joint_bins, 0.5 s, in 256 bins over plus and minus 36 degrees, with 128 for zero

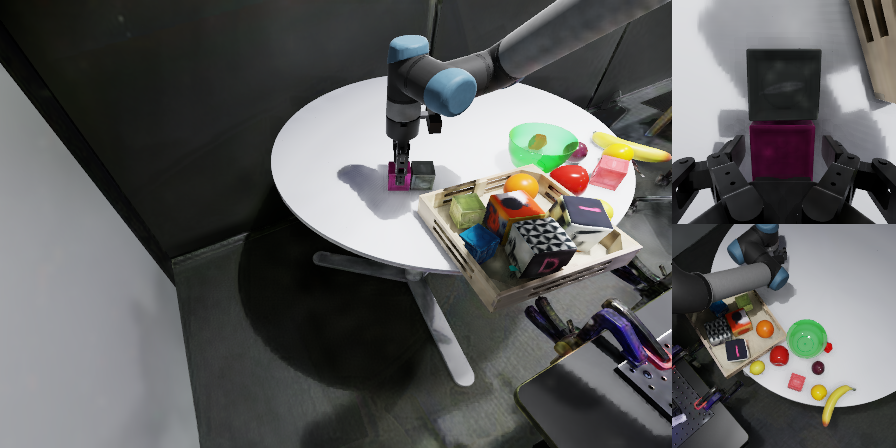R joints -178 -45 86 -131 -90 122, 687 158 43, -1 0 -100, -87 50 1, 74. Camera 126 542 548, 66 -23 -71, -41 -91 -8

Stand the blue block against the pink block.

128 128 128 128 128 128 223
